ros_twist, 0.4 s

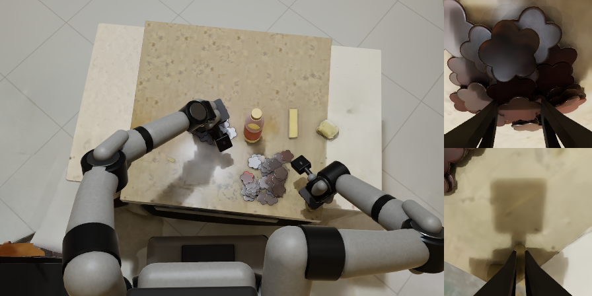R 259 -320 20, 0 -1 -100, 55 -84 1, 8. L 500 -10 29, 21 10 -97, -44 90 0, 41. Camera 33 -37 1234, 30 -1 -95, -2 -100 1

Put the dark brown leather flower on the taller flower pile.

right_twist: {linear: {x: 0.000, y: 0.000, z: 0.000}, angular: {x: 0.00, y: 0.00, z: 0.00}}
right_gripper: {position: 0.029}
left_twist: {linear: {x: -0.001, y: 0.000, z: 0.002}, angular: {x: 0.01, y: -0.01, z: 0.00}}
left_gripper: {position: 0.040}
